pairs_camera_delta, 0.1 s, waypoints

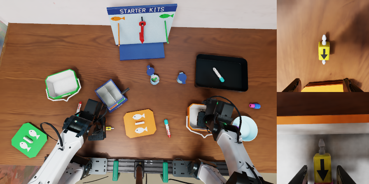R 320 120 842, 3 -9 100, 99 11 -2, 26. L -161 166 776, 17 24 96, -4 -97 25, 41. Camera 874, 0 -25 -97

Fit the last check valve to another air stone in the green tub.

R: position x=+1 y=-7 z=-21 rotation rx=+1.0 ry=+0.3 rz=-0.1 grip=-1 | L: position x=+1 y=+1 z=+0 grip=+1
